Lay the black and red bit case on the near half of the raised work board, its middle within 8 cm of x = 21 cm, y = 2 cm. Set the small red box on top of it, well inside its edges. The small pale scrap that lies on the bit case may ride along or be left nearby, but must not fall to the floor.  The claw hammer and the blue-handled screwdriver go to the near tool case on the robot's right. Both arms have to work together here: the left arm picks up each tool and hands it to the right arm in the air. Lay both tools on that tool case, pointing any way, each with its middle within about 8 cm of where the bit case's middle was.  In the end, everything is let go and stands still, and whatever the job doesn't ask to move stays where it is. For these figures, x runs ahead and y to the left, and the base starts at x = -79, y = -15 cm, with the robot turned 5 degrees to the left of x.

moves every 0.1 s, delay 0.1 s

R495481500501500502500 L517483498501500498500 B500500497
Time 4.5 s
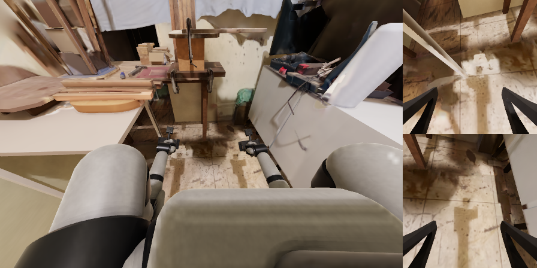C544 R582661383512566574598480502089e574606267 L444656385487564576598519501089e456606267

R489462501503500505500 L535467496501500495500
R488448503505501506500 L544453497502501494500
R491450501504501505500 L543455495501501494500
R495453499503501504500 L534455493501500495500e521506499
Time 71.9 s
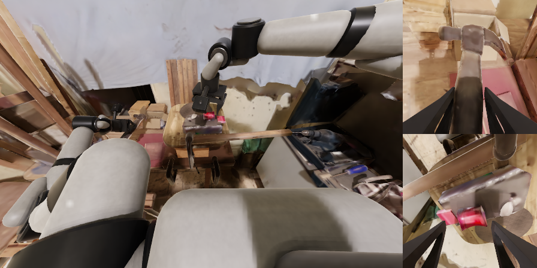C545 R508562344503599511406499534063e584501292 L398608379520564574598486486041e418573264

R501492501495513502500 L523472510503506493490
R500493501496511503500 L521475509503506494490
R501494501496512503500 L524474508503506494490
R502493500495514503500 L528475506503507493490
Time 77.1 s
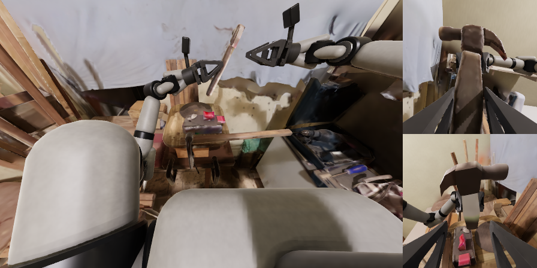C545 R539518364400502505506518598058e610512274 L518524364594467503497482402041e447582290

R502497501 L501500497
R502497500 L501500497
R502497500 L501500497
R502497500 L501500498
R501498500
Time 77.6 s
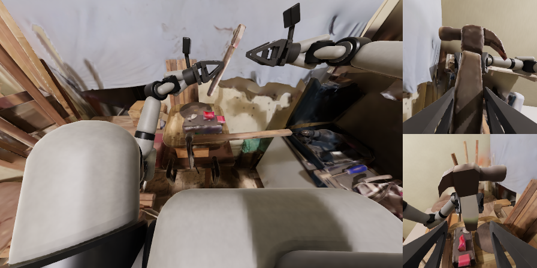C545 R539518364400501505505518598058e610512274 L518524364594466503497482402041e447582290

R501498501
hold
hold
hold
hold
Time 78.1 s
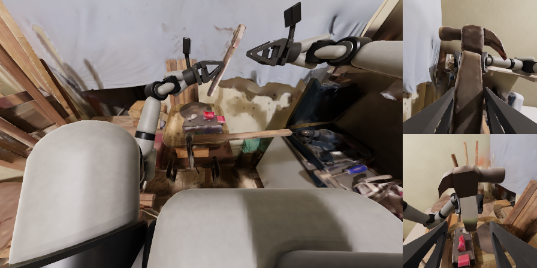C545 R540517364400501505506518598058e610512274 L519524364594466503496482402041e447582290

R485500501
R473500501
R474499500
R475499497
R479498500
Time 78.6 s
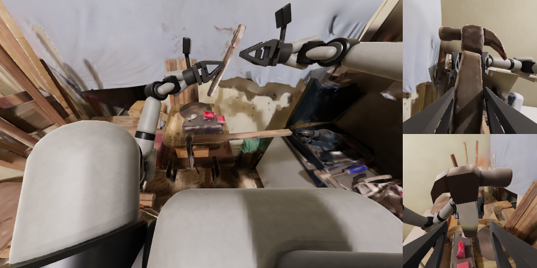C545 R532518365400501506506518598058e609512276 L518524364594466503496482402041e447582290

R480499500
R480499498
R484499498
R487499498
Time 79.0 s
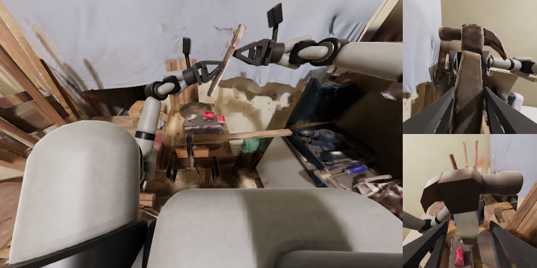C545 R527518366400500506506518598058e608513278 L519524364594466503496482402041e447582290

R488499499
R489500499
R488500498
R488500498
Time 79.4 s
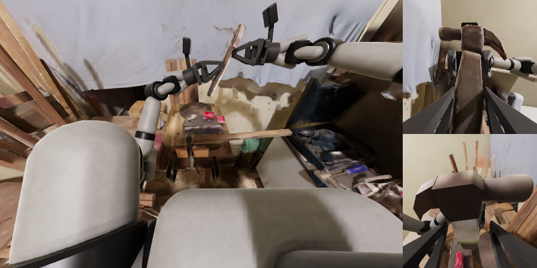C545 R524518366400500506506518598058e607513279 L519524364594466503496482402041e447582290

R491499498500499499460
R494499498500499499460
R497500498500500499460
R497500500500501500467
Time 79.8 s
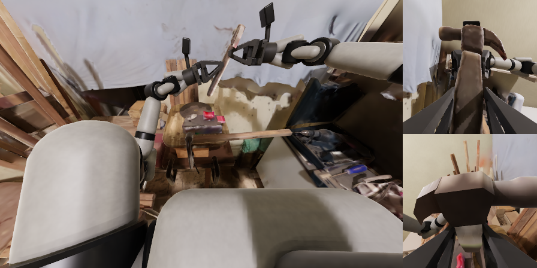C545 R522517365400500505505517598034e607513280 L518524364594466503497482402041e447582290

R498500501500501499467
R499500501500501499467 L501498499
L501498499
L501498499
L501498499
L501498499
L501498499
L501498499
L501498499
L501498498
L501498498
L501498499
L501498499501501500530
L500498499501501500530
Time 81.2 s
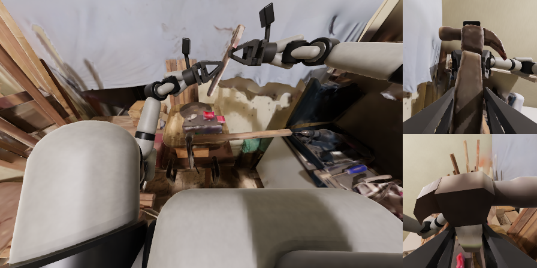C545 R522517365400501505505518598034e607513280 L518525364594466503497482402042e448582290

L501498499501500500528
R498495498 L500502503500499500508
R498493498 L499504504
R498494498 L499504503
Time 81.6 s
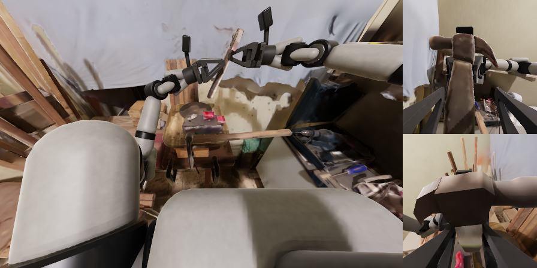C545 R522519366400502506507519598034e607513280 L519523363594465500494484401069e448582290

R498495498 L499503503
R512505497502501496490 L499502502
R525514496504504492490 L499502502
R534521496505506489490
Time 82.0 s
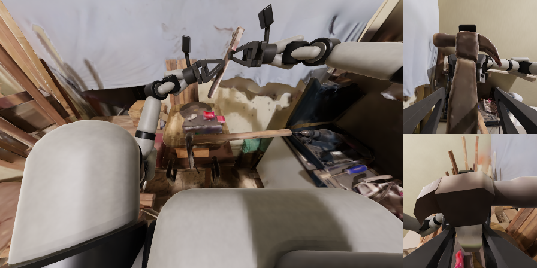C545 R524520365400506507508515599034e608512277 L518523363594465501495484401069e448582290

R536522496504506488490
R534521495503505488490
R533519494503504488490
R532520494503503488490
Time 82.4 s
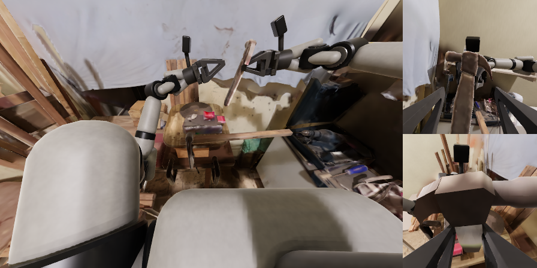C545 R536528363403520515517508598034e610509270 L519523363594465501495484401069e448582290

R533521494503503488490
R533520494503503488490
R533521493502503488490
R533521492501503488490
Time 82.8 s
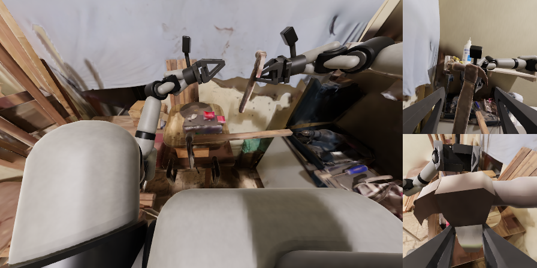C545 R551537361409537520522500598034e612507263 L519523363594465501495484401069e448582290

R532521492501503488490
R533520492501502488490
R533520492500501488490
R533521492500502488490
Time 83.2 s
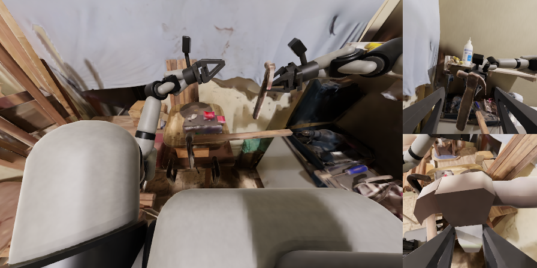C545 R562545358417551522523495597034e613506258 L518523363594465501495484401069e448582290

R534522492500502488490
R536522491499502488490
R536521491498501488490
R536522491498501488490
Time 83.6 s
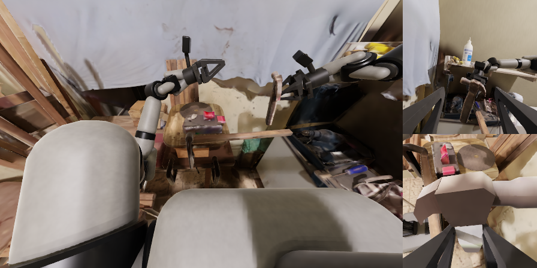C545 R574553355427564522521491597034e613505254 L518523363594465501495484401069e448582290

R536523490498501488490
R535524489497501488490
R536525488497500488490
R536524488497500489490
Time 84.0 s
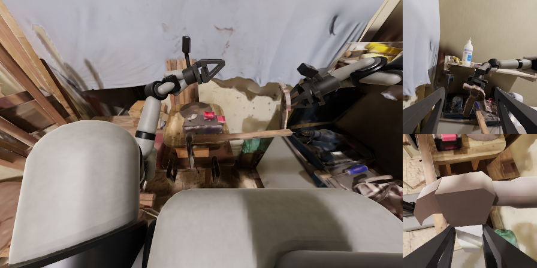C545 R585561351438576520518489598034e614505252 L518523363594465501495484401069e448582290

R535524487496501489490
R535525486496500488490
R534524486496499488490
R535524486496500489490
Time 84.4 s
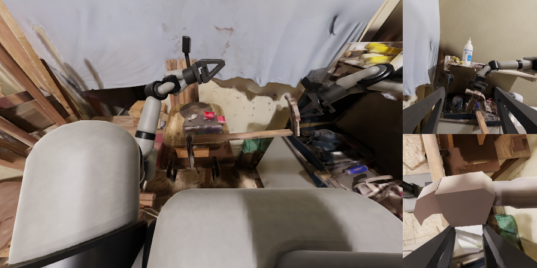C545 R597569347450585516514489598034e614505251 L518523363594465501495484401069e448582290

R535525484495500489490
R534525483495499489490
R534525483495499489490
R534525482496499489490
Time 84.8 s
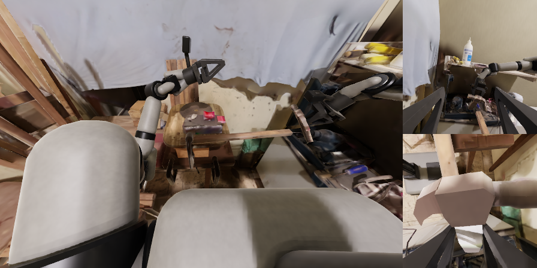C545 R608578342463592511509492599034e614505250 L518523363594465501495484401069e448582290

R534525481496499488490
R534525480496499488490
R533523482496499489490
R533523481496499489490
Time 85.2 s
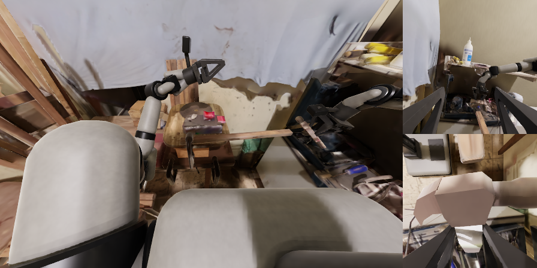C545 R618585336476597506505495600034e614506250 L518523363594465501495484401069e448582290

R533524480497499488490
R533524479497498488490
R532524479497498489490
R531523479498498489490
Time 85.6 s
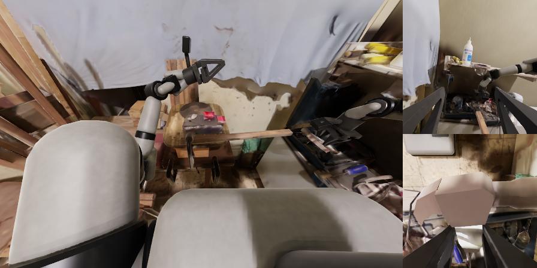C545 R630595329492600502498498600034e615507249 L518523363594465501495484401069e448582290

R533524477498498489490
R532523476498498489490
R531523477498498488490
R532523476499498488490
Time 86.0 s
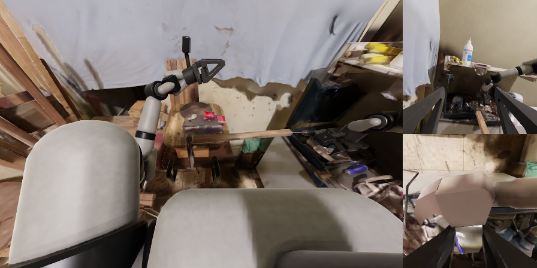C545 R640603322507600501493500600034e615508248 L518523363594465501495484401069e448582290

R531523476499498488490
R531522475499498489490
R530522475500497489490
R530522475501497489490
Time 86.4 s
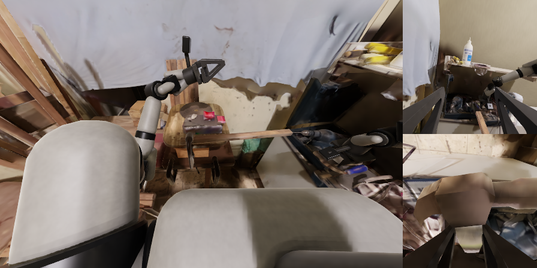C545 R650612315521598503487500599034e615509247 L518523363594465501495484401069e448582290

R531522473501497488490
R530522474501497489490
R528520476501498490490
R521513481501499493490
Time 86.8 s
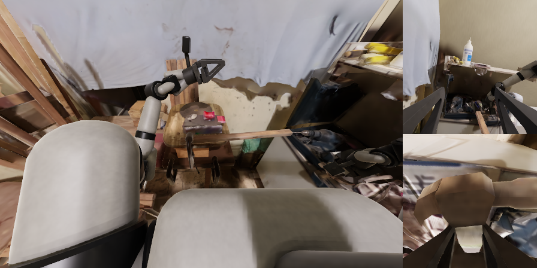C545 R658619309531595507481499598034e616510247 L518523363594465501495484401069e448582290

R514513485500500496490
R509514489
R510516488
R507512489
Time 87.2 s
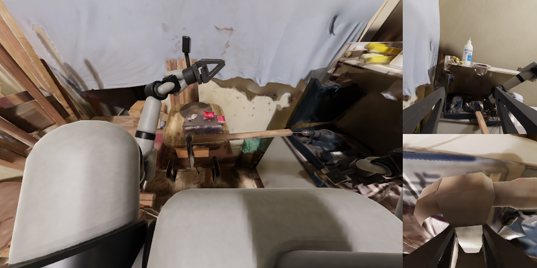C545 R661625305535593508481498598034e616513249 L518523363594465501495484401069e448582290

R505511492
R506509495
R507509495
R507509494
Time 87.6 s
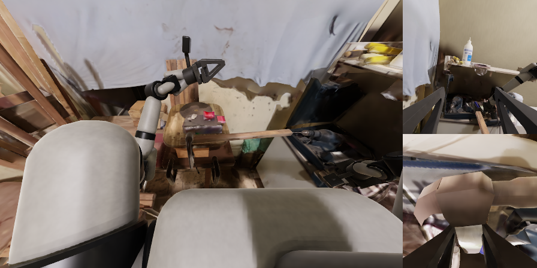C545 R661629304534594508480499598034e617515251 L518523363594465501495484401069e448582290

R507508495
R507508495e505505500
R507506495e505504499
R506506487497501498490
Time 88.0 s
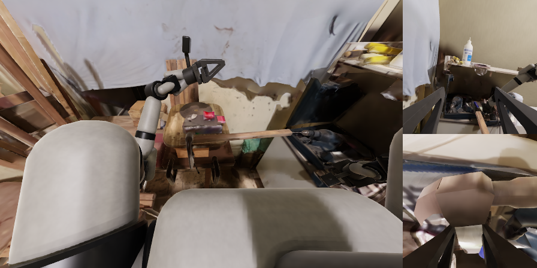C545 R661631307535593510481497598034e618516252 L519523363594465501495484401069e448582290

R506505483496501499490
R507501489
R506501491
R505501491
R504501493
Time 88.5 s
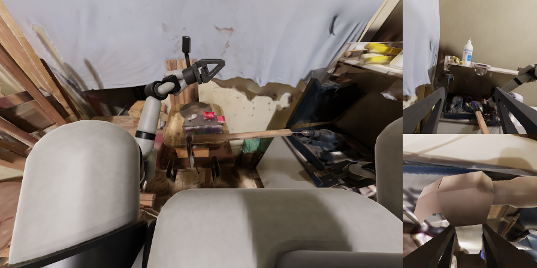C545 R662632305535593509481498598034e618517252 L518523363594465501495484401069e448582290

R503501494
R502501496
R502500497
R502500497
R501500497
R501500498
R501500498
hold
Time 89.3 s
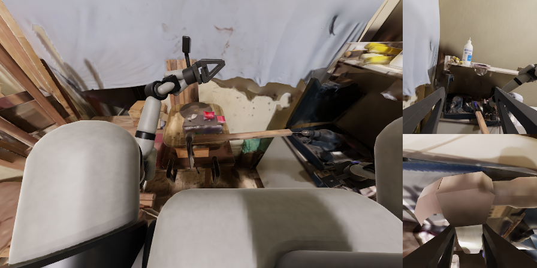C545 R662632304536593508481499598034e618517252 L518523363594465501495484401069e448582290

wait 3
R500500499500500500515
R500500500500500500515
R499500500500500500514
R498499504
R498498505
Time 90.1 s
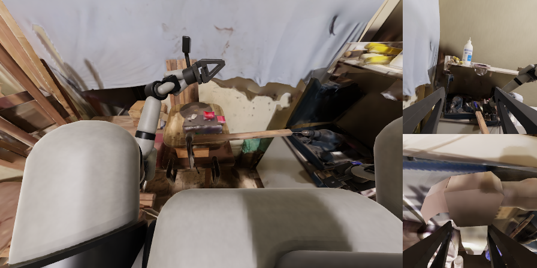C545 R663632303536593507482500598047e618516251 L518523363594465501495484401069e448582290

R498498505
R498499503
R495493502
R494485501
R490474500
R489468498
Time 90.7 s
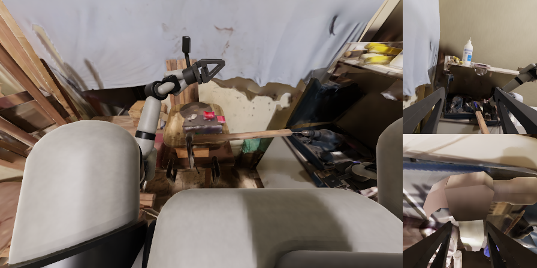C545 R661629303536593507481500598047e617514249 L518523363594465501495484401069e448582290

R487462498
R486459498
R486458498
R485459497
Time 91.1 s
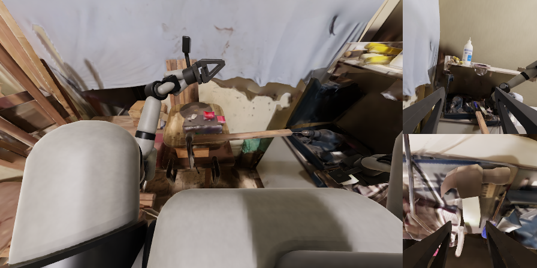C545 R655612302536593507482500598047e614505240 L518523363594465501495484401069e448582290

R491475498
R497490500
R498500499
R498501499
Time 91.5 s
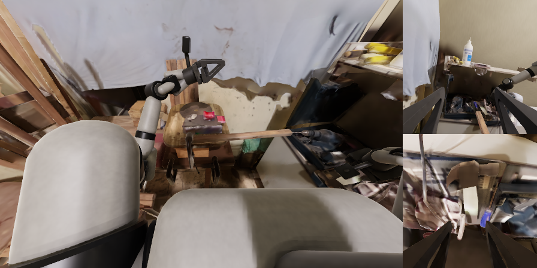C545 R653606302537593508482499598047e612501235 L518523363594465501495484401069e448582290

R498501499
R498501499
hold
hold
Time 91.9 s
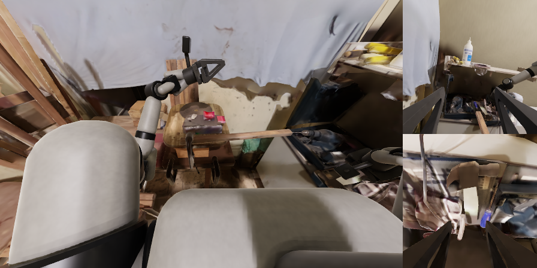C545 R653606302537593508482499598047e612501235 L518523363594465501495484401069e448582290

hold
hold
hold
hold
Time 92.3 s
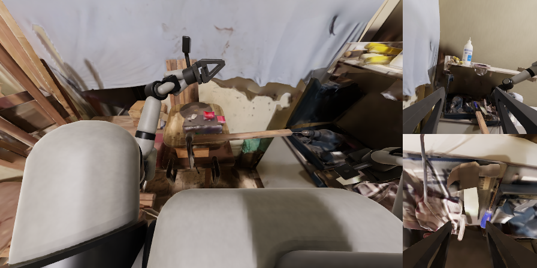C545 R653606302537593508482499598047e612501235 L518523363594465501495484401069e448582290

hold
hold
hold
hold
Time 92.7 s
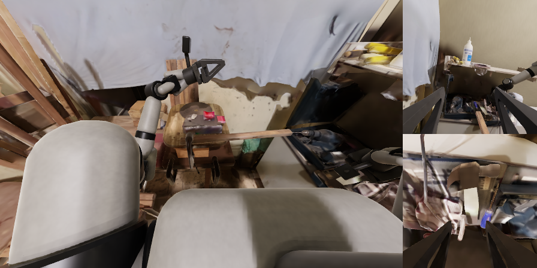C545 R653606302537593508482499598047e612501235 L518523363594465501495484401069e448582290

done
